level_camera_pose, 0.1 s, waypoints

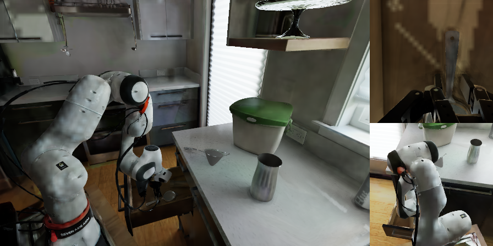R -164 831 728, 0 100 -1, -39 1 92, 31. Camera 546, 0 44 90, 100 1 0
R459708432500600499461501592031

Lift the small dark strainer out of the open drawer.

R459710432500600499460501592031
